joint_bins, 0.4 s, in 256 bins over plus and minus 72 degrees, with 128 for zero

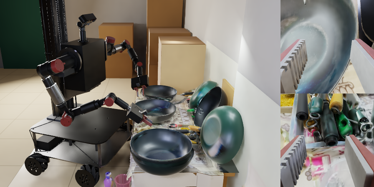R joints 110 -99 -104 -92 -2 59 -2, 505 -114 137, 78 23 -58, 29 -96 0, 34. L joints 18 1 28 -118 37 -23 -59, 283 324 147, 28 -72 -64, -95 -10 -30, 38. Camera 978 -1620 909, -32 88 -34, 94 34 0

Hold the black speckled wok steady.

152 121 126 171 131 108 128 119 119 144 128 136 152 106 115 136
